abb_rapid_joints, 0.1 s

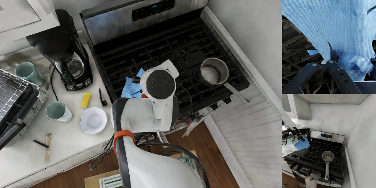R joints -13 -32 2 -163 1 157 9, 435 -91 228, 42 -9 -90, 34 94 7, 41. Camera 152 30 894, 33 -11 -94, -24 -97 2
MoveAbsJ [-13.5,-32.0,1.9,-162.6,0.6,157.2,9.0], vmax, fine, tool0;
g_MoveTo 40.8;

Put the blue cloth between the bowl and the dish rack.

MoveAbsJ [-13.6,-34.3,2.2,-161.3,0.4,153.5,9.2], vmax, fine, tool0;
g_MoveTo 28.1;
